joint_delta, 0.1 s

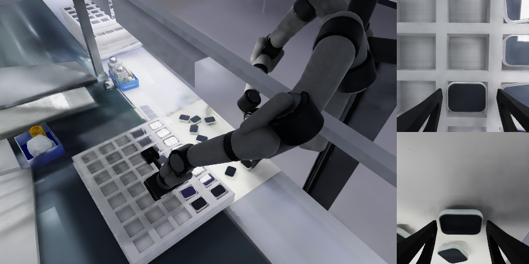R joints -31 16 -84 -106 -89 -57 -64, 185 109 7, 9 13 -99, -84 54 0, 55. L joints -59 65 -82 -82 59 19 -22, 430 355 84, 35 -25 -90, -57 -82 1, 61. Camera 170 806 846, 20 -67 -71, -96 -29 0

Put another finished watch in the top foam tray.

R480505504474542501471499 L481514496484501511493501
